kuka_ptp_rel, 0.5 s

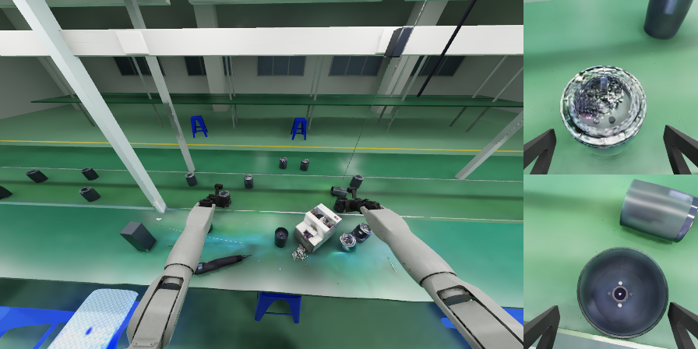R joints -26 -37 22 60 -35 -31 11, 767 -458 77, 74 9 -67, 13 -99 0, 89. L joints 28 17 -9 -55 9 27 17, 822 312 69, 79 -18 -58, -22 -98 0, 89. Torso joints -255. Base. Camera 156 58 789, 79 0 -62, 0 -100 0

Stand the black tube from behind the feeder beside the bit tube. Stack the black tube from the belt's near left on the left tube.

R: PTP_REL {A1 -4.62, A2 2.60, A3 2.30, A4 -8.30, A5 2.01, A6 3.47, A7 1.77}
R: GRIP(52.3)
L: PTP_REL {A1 5.53, A2 -1.68, A3 -1.41, A4 10.61, A5 -0.93, A6 -4.90, A7 0.26}
L: GRIP(52.3)
